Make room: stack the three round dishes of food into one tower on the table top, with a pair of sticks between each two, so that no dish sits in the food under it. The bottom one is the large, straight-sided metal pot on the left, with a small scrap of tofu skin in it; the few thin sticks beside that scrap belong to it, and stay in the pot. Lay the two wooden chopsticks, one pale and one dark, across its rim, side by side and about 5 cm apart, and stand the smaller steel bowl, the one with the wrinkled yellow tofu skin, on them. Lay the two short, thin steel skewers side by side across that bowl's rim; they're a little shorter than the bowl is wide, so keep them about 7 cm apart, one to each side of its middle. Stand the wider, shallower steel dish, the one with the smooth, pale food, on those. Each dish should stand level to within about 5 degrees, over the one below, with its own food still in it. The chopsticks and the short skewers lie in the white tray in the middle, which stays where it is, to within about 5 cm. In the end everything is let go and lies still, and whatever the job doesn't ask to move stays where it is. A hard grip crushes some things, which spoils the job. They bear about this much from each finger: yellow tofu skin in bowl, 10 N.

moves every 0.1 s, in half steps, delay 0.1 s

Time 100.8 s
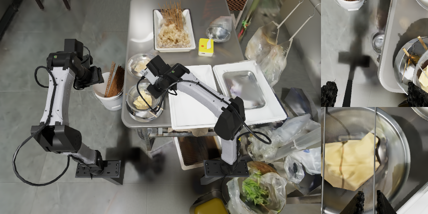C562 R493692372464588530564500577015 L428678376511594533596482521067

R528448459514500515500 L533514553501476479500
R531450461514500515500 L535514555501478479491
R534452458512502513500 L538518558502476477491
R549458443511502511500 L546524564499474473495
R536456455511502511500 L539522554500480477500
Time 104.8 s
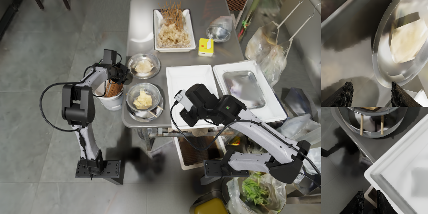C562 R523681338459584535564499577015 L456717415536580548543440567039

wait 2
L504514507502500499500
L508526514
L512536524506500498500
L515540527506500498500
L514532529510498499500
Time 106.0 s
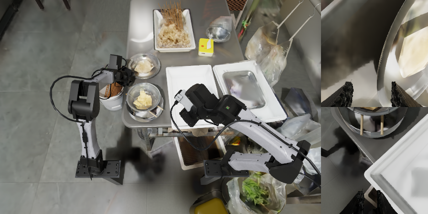C562 R523681338459584535564499577015 L460730420538578550543437565039

L504498524511498501500
L504502524509498502500
L501502518507496502500
L499504519507496502500
L499500521509496502500
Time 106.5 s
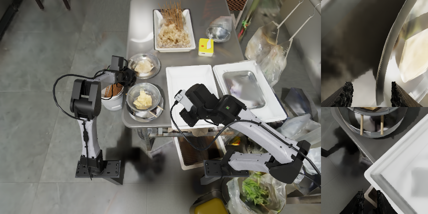C562 R523681338459584535564499577015 L462731422539576552542435563039

L500504523509496502500
L497504519507496502500
L496500516505496503500
L493494512505496503500
L493492512505496503500
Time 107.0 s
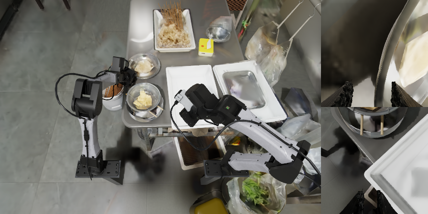C562 R523681338459584535564499577015 L463733423539575553542434563039

L493492512505496503500
L492492510505496505500
L494494510503498503500
L496494507
L496494507
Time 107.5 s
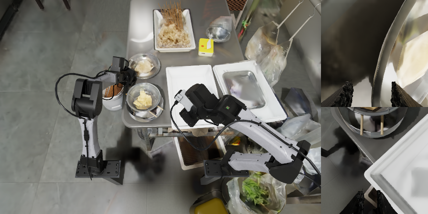C562 R523681338459584535564499577015 L463732424539575554542434562039

L496494507
L498494507
L497494505
L499496502
hold
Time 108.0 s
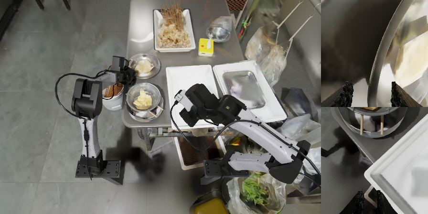C562 R523681338459584535564499577015 L463732425538574555542433562039

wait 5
L499502498500500500495
L499500498500500500495
L499500498500500500490
L499500498500500500490
L499500498500500500490
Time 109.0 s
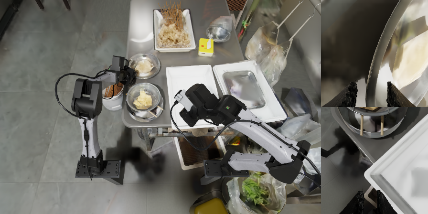C562 R523681338458584535564499577015 L463731425538574555542433562026

L499500498500500500490
L499500498500500500490
L499500498500500500490
L499498498500500500492
L499498498500500500494
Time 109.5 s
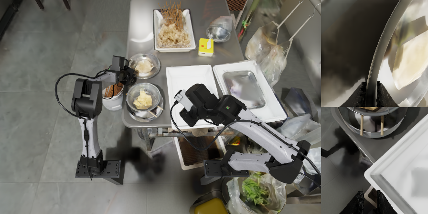C562 R523681338458584535564499577015 L463731425538574555542433562008

L499498498500500500495
L499498498498500501495
L499500496
L499500496
L501486496
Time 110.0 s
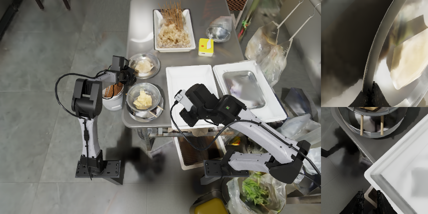C562 R523681338458584535564499577015 L463731425538574555542433561003

L499472496498500501505
L499458496
L499446496
L499448496
L499452498
L501454502
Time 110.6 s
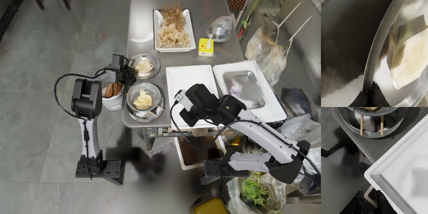C562 R523681338458584535564499577015 L462730424538576553542435564003

L502456506506500498500
L502456506508500498500
L502456506508500498500
L502458508508500498500
L504462514510500497500
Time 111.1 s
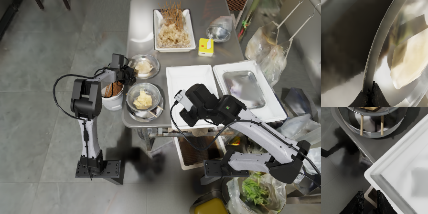C562 R523681338458584535564499577015 L462729423537578551543437565003

L505464517512500497500
L506466521514500496500
L505470519512500497500
L505476519512500497500
L504482515510500497500
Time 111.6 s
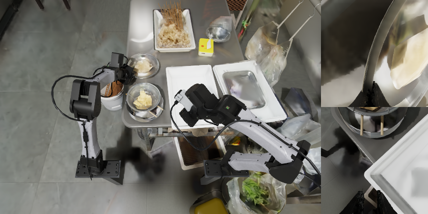C562 R523681338458584535564499577015 L462726423537577552543436564003

L503490512506500498500
L502496508
L501498504
hold
hold
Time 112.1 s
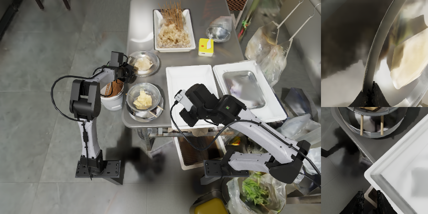C562 R523681338458584535564499577015 L462724425537575555542434562003

hold
hold
L500504500
L500504500
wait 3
L502482499
L501462498
L499428496
L499402490
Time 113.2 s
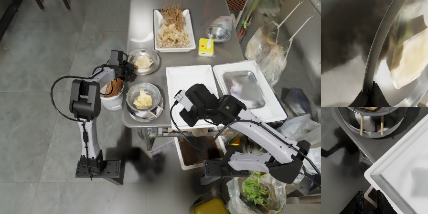C562 R523681338458584535564499577015 L462720427537574556542433561003

L498380484
L499370480
L498378468492500500500
L498394453486500502500
L501424419484500500500
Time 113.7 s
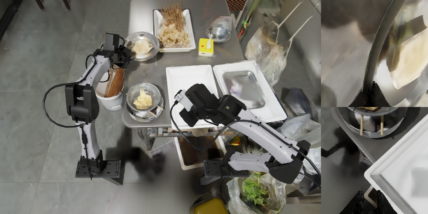C562 R523681338458584535564499577015 L462691429538570561541428556003

L504444391484502500500
L508478374485502500500
L508506374485502500500
L506532391486500502500
L506542405490498501500
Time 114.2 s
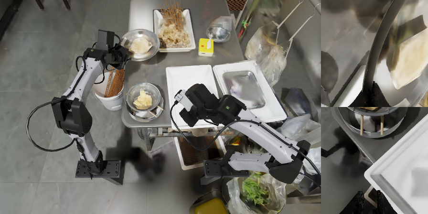C562 R523681338458584535564499577015 L463679409540570560541428557003

L505540412494498500500
L505530418
L506516420
L504514422504498499500
L505520424
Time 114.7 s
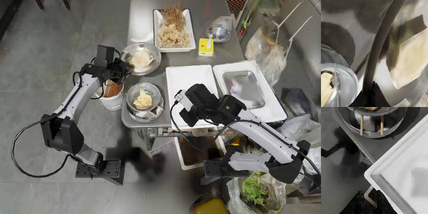C562 R523681338458584535564499577015 L465681393541570558540429558003

L504526420502496499500
L504528420
L502530423500496500500
L500534423
L498540424500494500500
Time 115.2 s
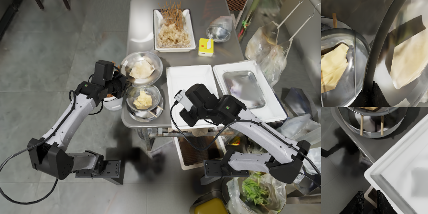C562 R523681338458584535564499577015 L466681375544567560539426555003

L499544434
L497548443499494502500
L495546458499494502500
L495552464497494503500
L494548470497494505500
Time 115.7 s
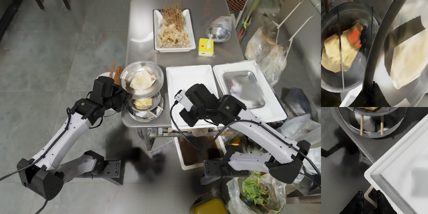C562 R523681338458584535564499577015 L467683361545565561537424553003

L496542478497494505500
L496538485497494505500
L495538489497494505500
L493540489497494505500
L493542489497494505500
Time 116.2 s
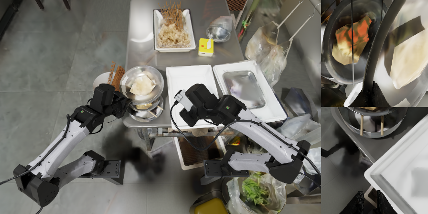C562 R523681338458584535564499577015 L468686356545564562537423553003

L495540489497496505500
L495538491497496505500
L495534497497496505500
L494532502497496505500
L495530503498494507500
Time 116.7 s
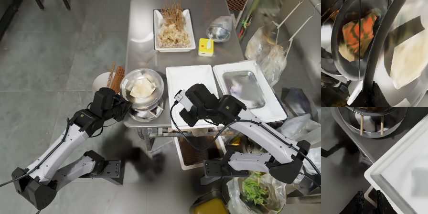C562 R523681338458584535564499577015 L468687354546564562536423553003

L495532503498496507500
L495532503498496507500
L494528502497496505500
L495516503
L499506504
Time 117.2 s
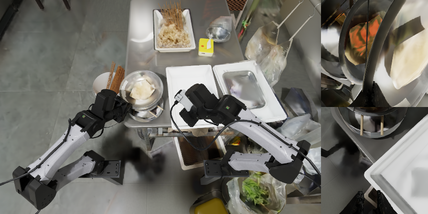C562 R523681338458584535564499577015 L467691354543565562537424554003

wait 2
L502504499
L501506498
L499506498
L499506498
L499504498
L499504498
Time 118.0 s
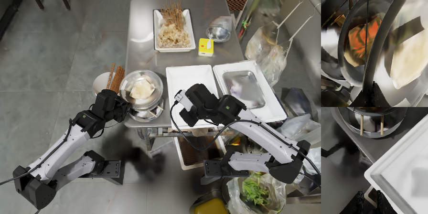C562 R523681338458584535564499577015 L467691354543565563537424554003

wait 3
L500512500495500503500
L502522501491500506500
L502522501491500506500
L502520501491500506500
L501516502493500506500
L500514500493500506500
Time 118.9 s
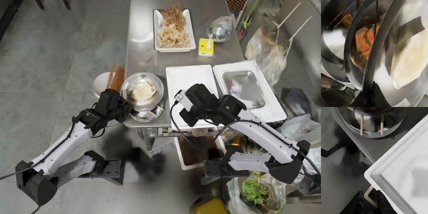C562 R523681338458584535564499577015 L468695355541569559539428557003

L500514500493500506500
L500512500493500504500
L498512501493500504500
L498512501495500503500
L498506501
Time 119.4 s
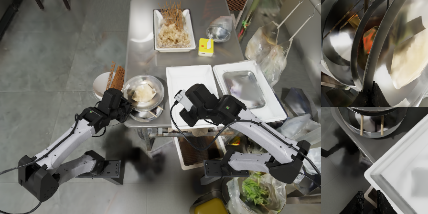C562 R523681338458584535564499577015 L468698355539572557541431560003

hold
hold
hold
L498500499499500502533
L498500499499500502533
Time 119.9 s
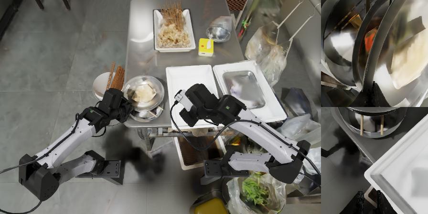C562 R523681338458584535564499577015 L468699356539573556541431560009

L498500499497500503520
L497502497
L497502497
L497500497
L495502495
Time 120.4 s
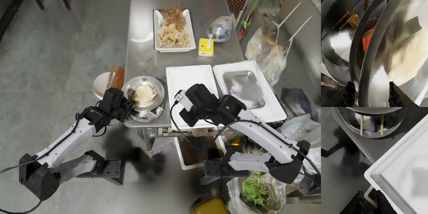C562 R523681338458584535564499577015 L469698356539572557541431560035

L495504495
L497506495
L497506497
hold
hold
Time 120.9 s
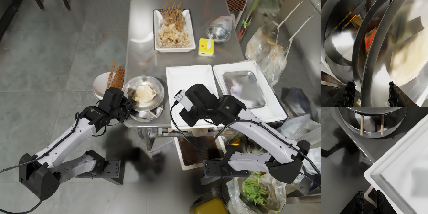C562 R523681338458584535564499577015 L468699355539574555542433561035

hold
hold
L493484488
L483470476
L476450463
L469436454
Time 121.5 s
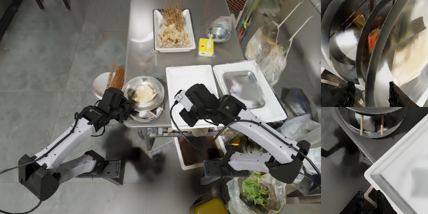C562 R523681338458584535564499577015 L467696353538575555542433561035

L465430447
L461434440
L456428435
L452422430
L458434437
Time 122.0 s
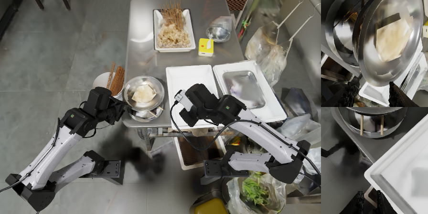C562 R523681338458584535564499577015 L461678345539572558540430559035

L464454443492502502500
L477488459490502503500
L486504473492502502500
L495510481494504502500
L498504486
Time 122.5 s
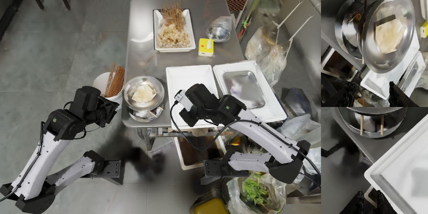C562 R523681338458584535564499577015 L456672339537574557541432561035

L501502489
L502500491
L502498493
L503500495
L503502497
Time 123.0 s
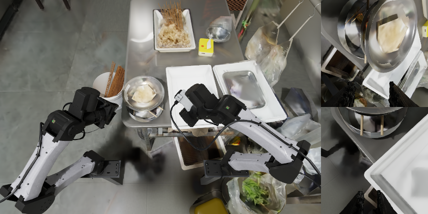C562 R523681338458584535564499577015 L456672338537573557542432560035

hold
hold
hold
hold
hold
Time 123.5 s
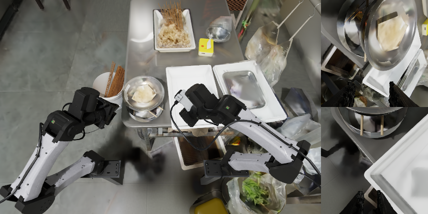C562 R523681338458584535564499577015 L456672338538574556542432560035

hold
hold
hold
hold
hold
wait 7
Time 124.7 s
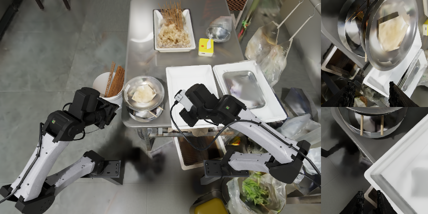C562 R523681338458584535564499577015 L456672338538574556542432561035

done
